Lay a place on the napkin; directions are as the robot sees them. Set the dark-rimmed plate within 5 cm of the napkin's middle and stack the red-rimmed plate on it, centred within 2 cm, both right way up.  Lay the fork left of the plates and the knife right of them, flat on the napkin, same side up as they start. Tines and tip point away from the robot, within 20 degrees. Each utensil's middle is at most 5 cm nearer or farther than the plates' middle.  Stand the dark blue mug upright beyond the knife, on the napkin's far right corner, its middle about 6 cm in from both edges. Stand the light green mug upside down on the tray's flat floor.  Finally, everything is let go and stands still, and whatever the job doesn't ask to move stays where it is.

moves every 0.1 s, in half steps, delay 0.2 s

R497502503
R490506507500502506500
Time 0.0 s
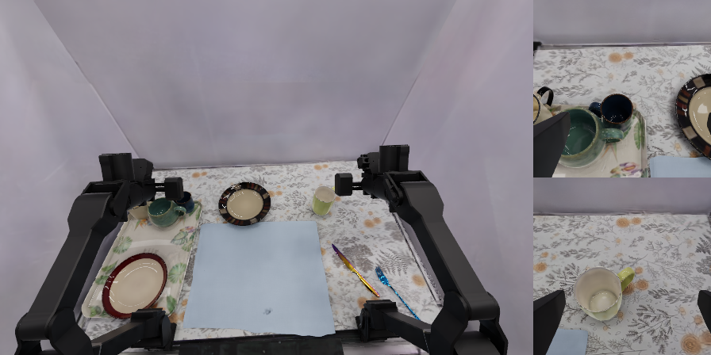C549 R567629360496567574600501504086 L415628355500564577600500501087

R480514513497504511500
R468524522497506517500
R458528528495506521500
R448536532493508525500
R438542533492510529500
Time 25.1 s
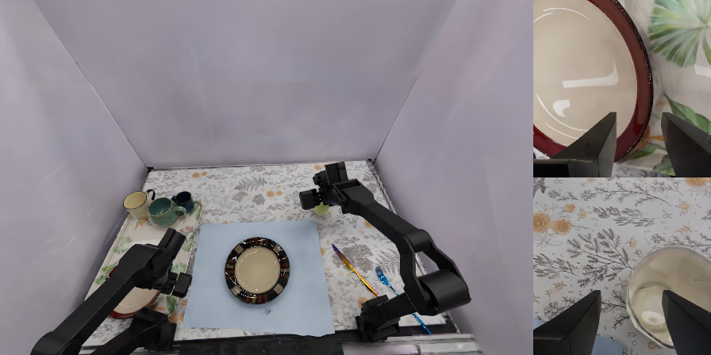C549 R544666372485577562597500524039 L409682297464593506592537486028

L501508499
L501510499
L503510500
L503510500
L503506500
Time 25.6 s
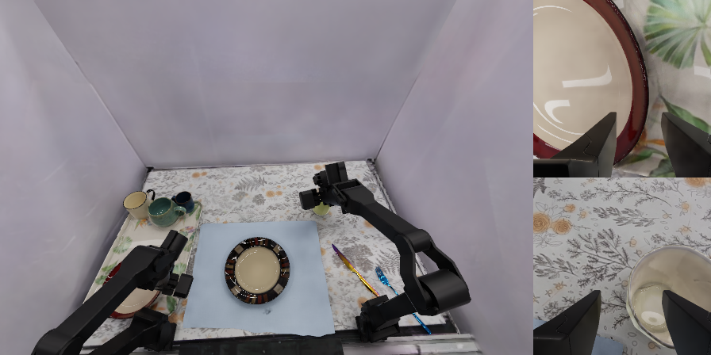C549 R544666372485577562597500524039 L409685297464593506592537486028

hold
hold
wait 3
L497508500
L493514501
L492522500
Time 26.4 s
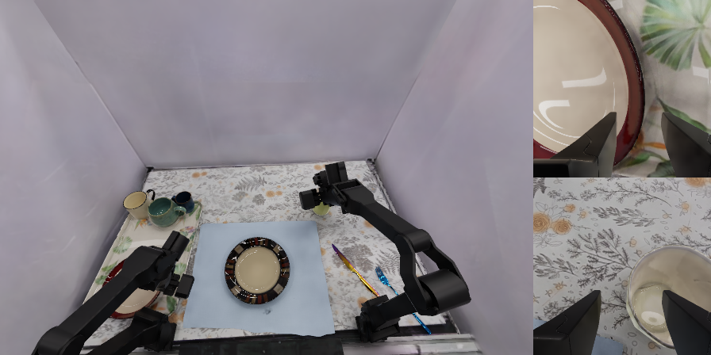C549 R544666372485577562597500524039 L409686297464593506592537486028

L490524501
L490524501
L490524501
L491522503
L493522501
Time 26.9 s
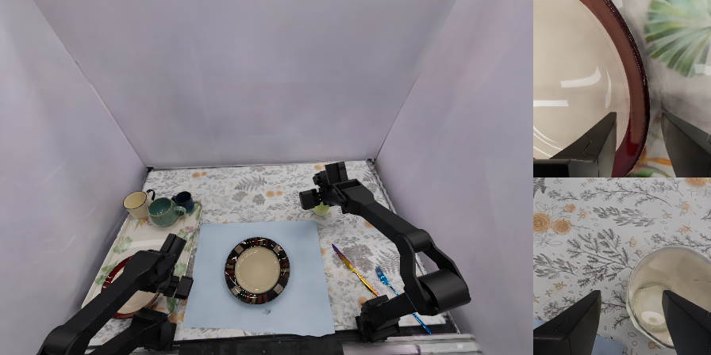C549 R544666372485577562597500524039 L407691297464593506592536487028

L494516503
L496510501
L497504500499500501472
L499502499499500501472
L500502500500500500486
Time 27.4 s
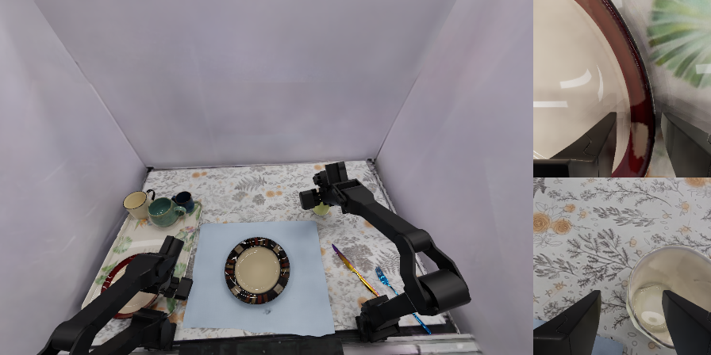C549 R544666372485577562597500524039 L406695297464593506592536487028

L501502499499500499488
L502502496499500499488
L501502499500502497488
L501494499
L499486499
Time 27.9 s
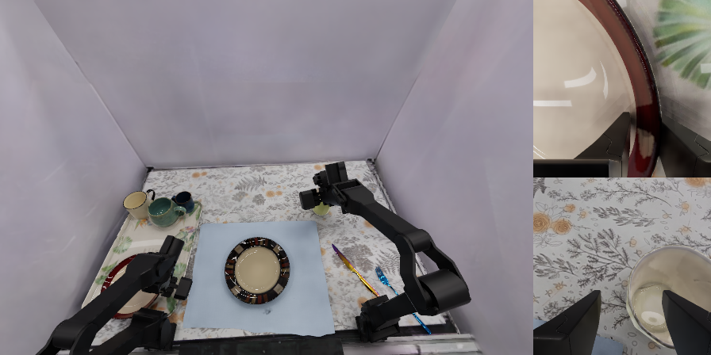C549 R544666372485577562597500524039 L405695298462592506591538486012

L497476500
L497472500
L497470500
L497472500
L496472501
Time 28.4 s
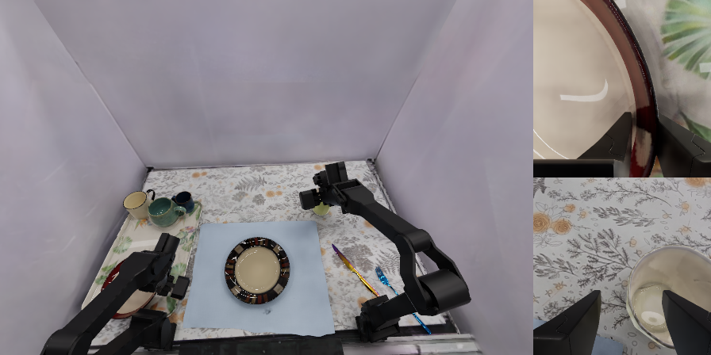C549 R544666372485577562597500524039 L404690297463593506592537486010

L493472501
L491470503
L491472503
L491472503
L491472503
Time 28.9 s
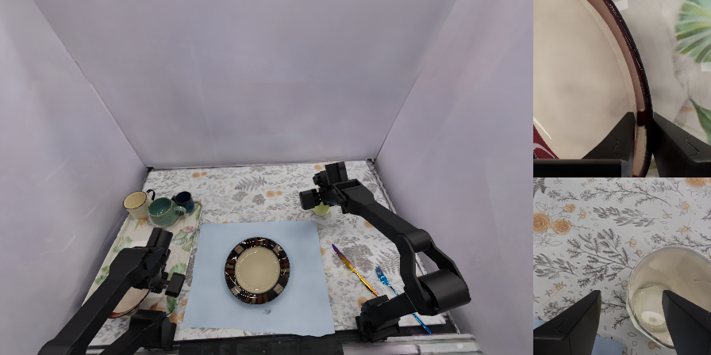C549 R544666372485577562597500524039 L403683298464593506592537486007

L491470503
L491470503
L497472500
L500470503
L506470500
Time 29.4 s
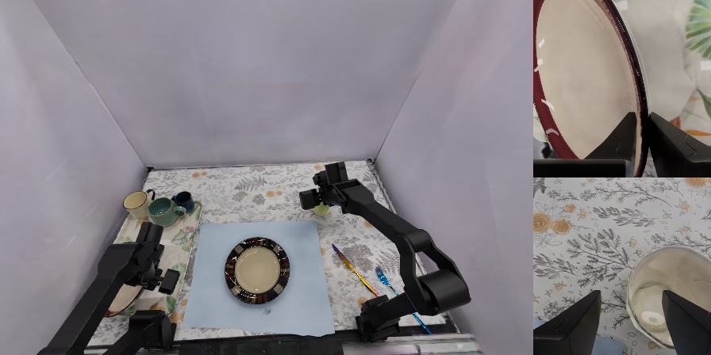C549 R544666372485577562597500524039 L401677298465593506592536486005

L507470502
L506470500
L507470499
L507472499
L506474500
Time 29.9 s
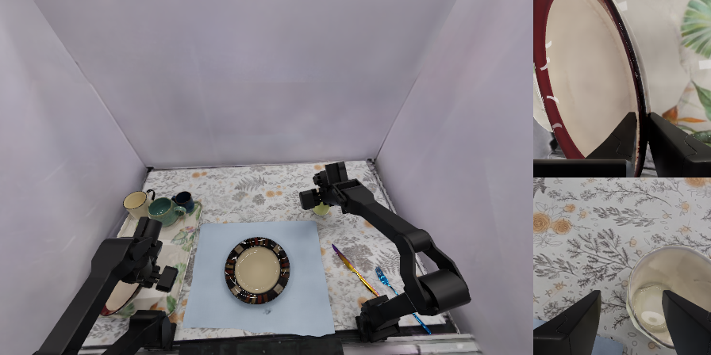C549 R544666372485577562597500524039 L402670298465594506592535485005

L503486500
L500494503
hold
hold
hold
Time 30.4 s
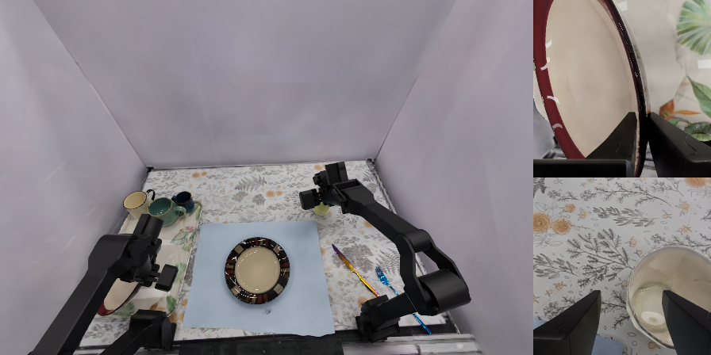C549 R544666372485577562597500524039 L404666298465594505592535485005

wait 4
L503500503501504501495
L512506513503516500495
L527512526506536500495
L542516540506556500495
L561520547508570500495
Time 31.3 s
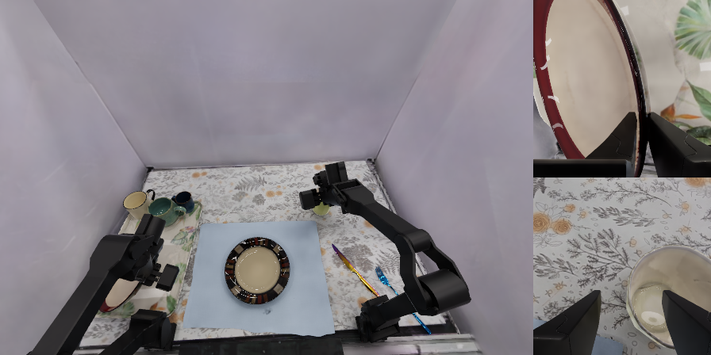C549 R544666372485577562597500524039 L405667300465593510591536480005

L578520548511582500495
L593520544514592503495
L608520536517598503495
L621516524520602504495
L626512509521604505495
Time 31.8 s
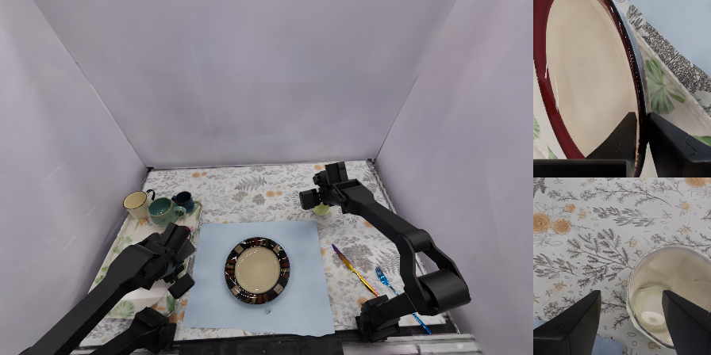C549 R544666372485577562597500524039 L423671310481591538558542430005

L629508492525604504495
L624506475525598504495
L615500462527590502495
L604498453527582500495
L587498449524572499495
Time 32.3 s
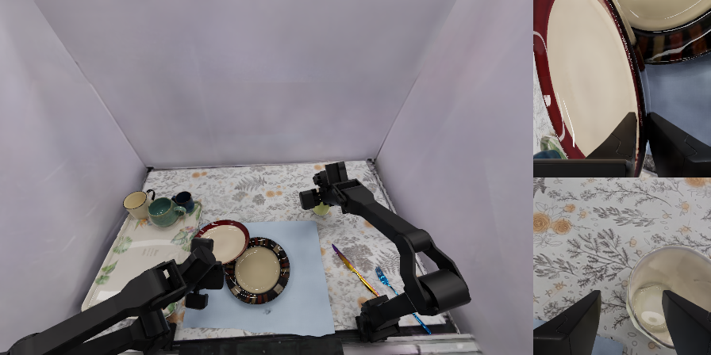C549 R544666372485577562597500524039 L453674309522581555485558420005

L567496451520558498495
L548496461517542498495
L528496477510524499495
L512498492504510499495
hold
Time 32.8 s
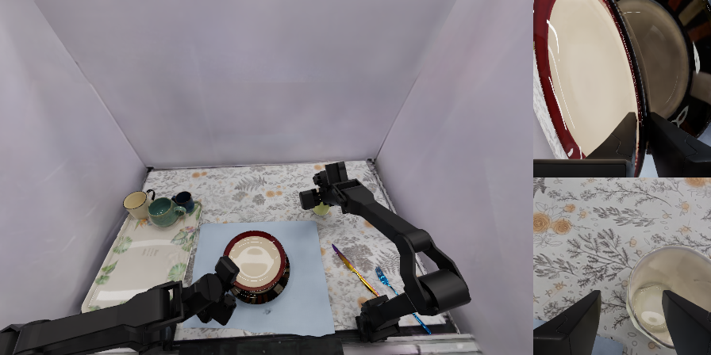C549 R544666372485577562597500524039 L470674298550571550450570449005

hold
hold
hold
L500506500
L500516500
L500524500
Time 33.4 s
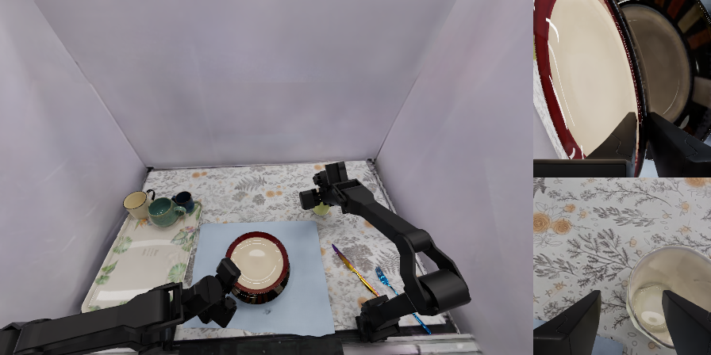C549 R544666372485577562597500524039 L471674298551570549449571451005

L501528499
L501528499
L500528500
L500528500
L500528500
